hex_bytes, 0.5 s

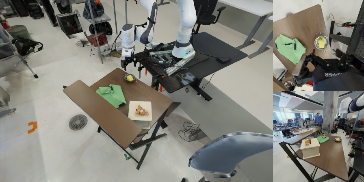R -53 760 902, 1 100 0, 84 -1 55, 88. Camera 895, 0 76 65, 100 0 0

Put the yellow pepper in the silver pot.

done
